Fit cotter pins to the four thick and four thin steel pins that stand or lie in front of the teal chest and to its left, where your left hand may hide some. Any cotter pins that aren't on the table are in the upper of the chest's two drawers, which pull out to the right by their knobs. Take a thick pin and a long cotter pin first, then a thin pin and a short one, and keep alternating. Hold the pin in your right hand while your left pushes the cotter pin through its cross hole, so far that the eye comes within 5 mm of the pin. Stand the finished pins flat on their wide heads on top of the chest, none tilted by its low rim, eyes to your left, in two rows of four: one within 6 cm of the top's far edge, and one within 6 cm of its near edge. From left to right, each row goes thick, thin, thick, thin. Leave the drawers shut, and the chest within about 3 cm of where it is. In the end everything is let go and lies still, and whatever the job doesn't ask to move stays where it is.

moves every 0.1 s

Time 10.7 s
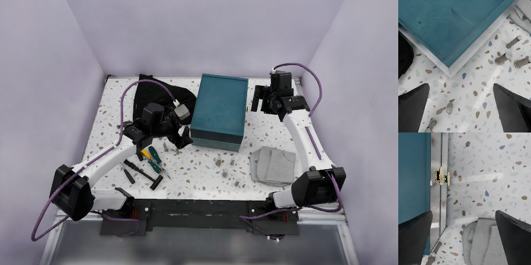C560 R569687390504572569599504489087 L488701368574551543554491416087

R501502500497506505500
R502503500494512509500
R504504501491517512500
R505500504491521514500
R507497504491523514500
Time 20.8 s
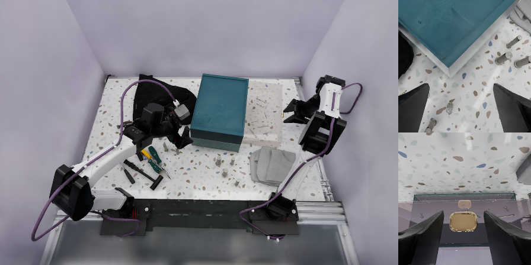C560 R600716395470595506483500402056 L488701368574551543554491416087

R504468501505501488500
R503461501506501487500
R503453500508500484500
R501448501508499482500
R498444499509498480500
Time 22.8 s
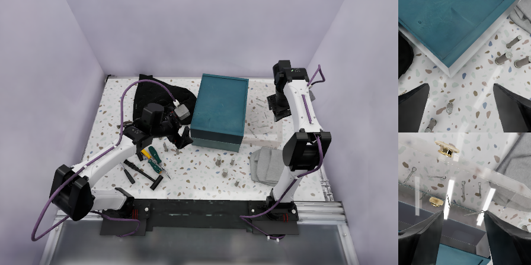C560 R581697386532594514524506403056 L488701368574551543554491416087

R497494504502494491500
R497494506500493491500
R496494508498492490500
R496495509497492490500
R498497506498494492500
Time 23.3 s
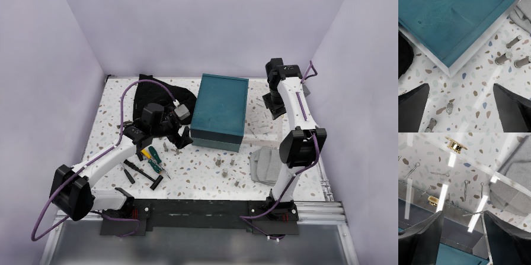C560 R578696388537592514532502405056 L488701368574551543554491416087

R501497502499497494500
R503495500501498495500
R502494501502499496500
R502494502502499496500
R501494502503499497500
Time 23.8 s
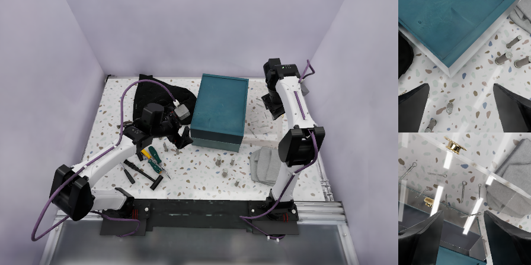C560 R579696388539591513534499406056 L488701368574551543554491416087

R501495503503499497500
R500496502
R500496502
R500497502
R500497502
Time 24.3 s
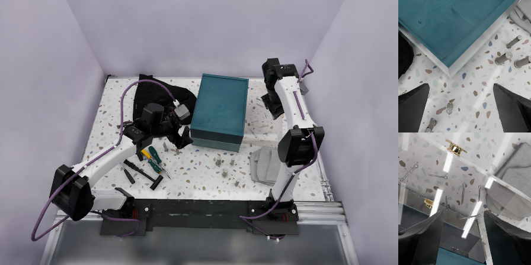C560 R579696388541590514535499406056 L488701368574551543554491416087

R500497501
R500497500
R500497499
R500498499
hold
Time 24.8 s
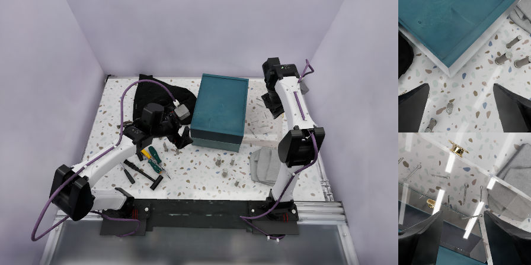C560 R579695389541590516535500406056 L488701368574551543554491416087

hold
hold
R500502499
hold
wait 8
R496509499500503500500
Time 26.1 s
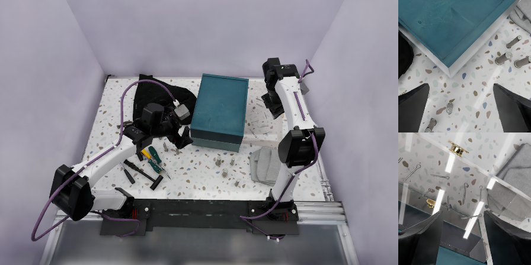C560 R579695388541590515535500406056 L488701368574551543554491416087

R492518497500505500500
R488530496500508499460
R485533497502510498460
R488526501504511498469
R492521504505510497495
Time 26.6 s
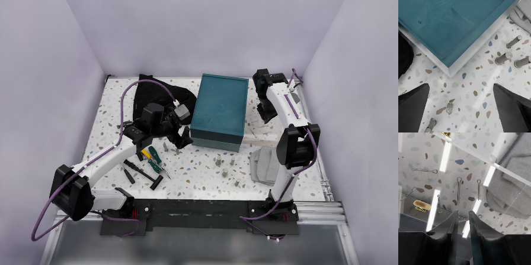C560 R574707385543590509529496405015 L488701368574551543554491416087

R497516506506509498500
R499517504505507497500
R499516503503506498500
R499509504503504498500
R500506504503504498500
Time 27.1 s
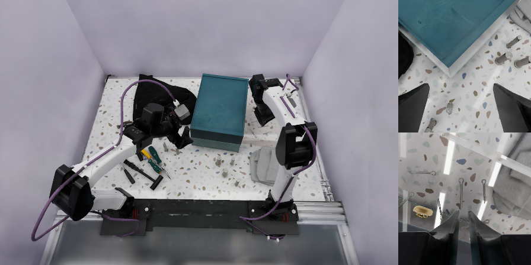C560 R573713386544589509524498403013 L488701368574551543554491416087

R501507503502503498500
R502510501501503498500
R502510501501502498500
R501510502
R501507502
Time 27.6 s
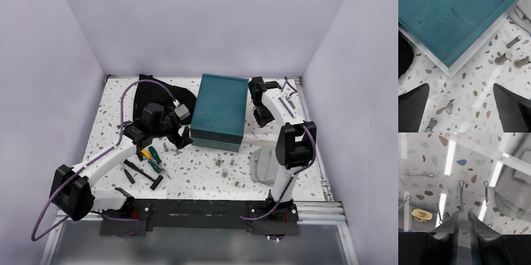C560 R573716386544589509523499403013 L488701368574551543554491416087

R501504502
R502502501
R502502500
R502501500
R502501500
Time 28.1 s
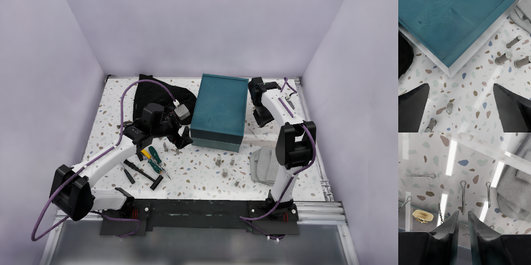C560 R573717386545589510523500403013 L488701368574551543554491416087

hold
hold
hold
hold
hold
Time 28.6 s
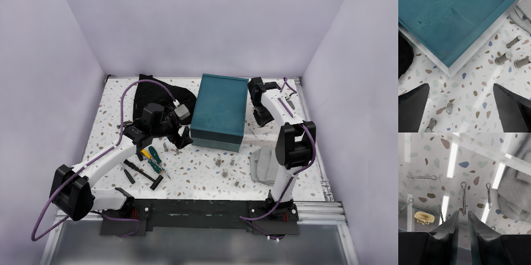C560 R573717386546588510521500402013 L488701368574551543554491416087

R499504498
R498507498499498500500
R498509498
R498510500
R499509503
R499511503
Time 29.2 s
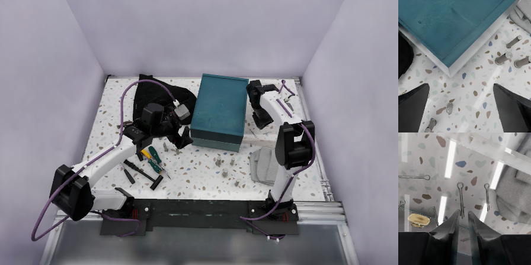C560 R573720385546588509522499402013 L488701368574551543554491416087

R499508503
R499507503
R498507503
R498507503
R498507503
R498507503
R498507503
R498507503
R498507503
R498507503
R498507503
R498507503
R498507503500499501487
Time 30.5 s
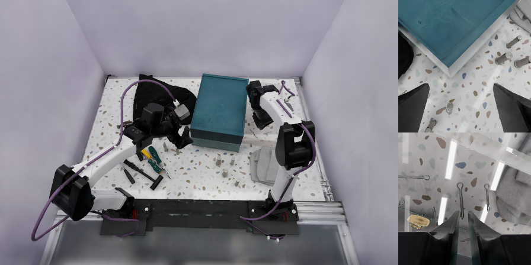C560 R573720385547588510522499403010 L488701368574551543554491416087

R498507503500499501487
R498507504500499502493
R497507504
R497507504
R497507504
R497502504
R497497503
R498484499501496502497
R498472494502493502497
R495456484503486501497
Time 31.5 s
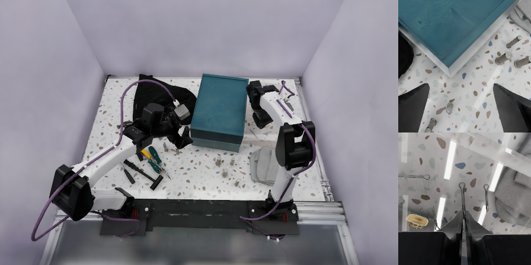C560 R573718385547587511525499403004 L488701368574551543554491416087

R490442475504480501497
R485438467504475500497
R482444460501472498497
R481456457498471496497
R481464457496471494497
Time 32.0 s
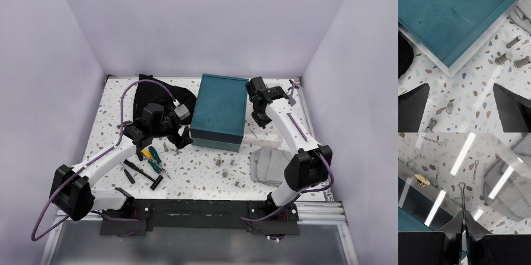C560 R566698375541585532552507415004 L488701368574551543554491416087

R479472457496472494497
R479476458497473494497
R488484468497481495497
R487490469498482495497
R483494469498481495497
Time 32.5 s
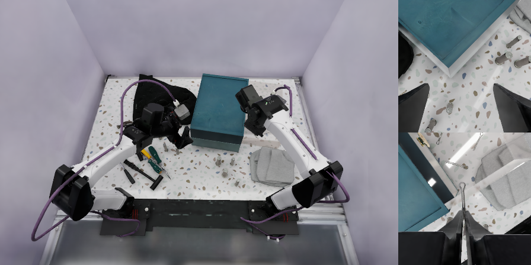C560 R556691363532585542575504434004 L488701368574551543554491416087

R486497473498484495497
R481498473499483496497
R481502474500484496497
R481505474500485496497
R477508474500484496497
